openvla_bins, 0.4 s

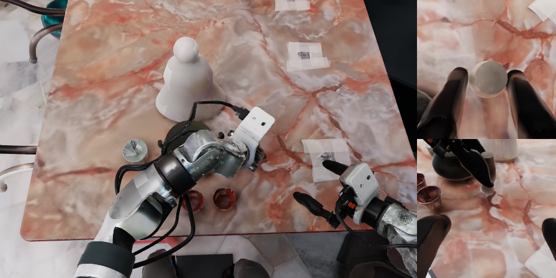R 203 79 627, -64 -40 65, 71 -64 30, 75. L 94 19 706, 36 -5 93, 77 58 -27, 35. Camera 1059, 0 -41 -91

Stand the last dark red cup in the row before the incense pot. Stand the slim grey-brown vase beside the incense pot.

128 128 128 128 128 128 255 126 127 136 128 119 109 59
